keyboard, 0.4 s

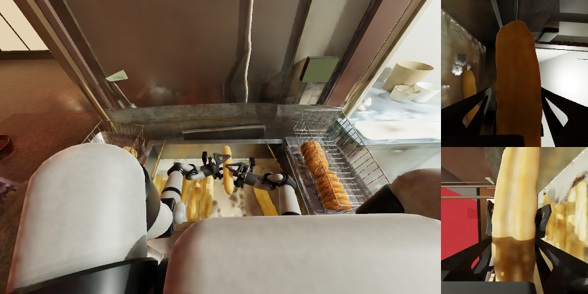R 23 597 408, -91 1 42, 1 100 -1, 68. L 26 606 461, 91 3 42, 0 -100 7, 87. Base. Camera 841, -1 73 68, 100 2 0

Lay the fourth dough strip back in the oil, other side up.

R> x3 L> w1 x9
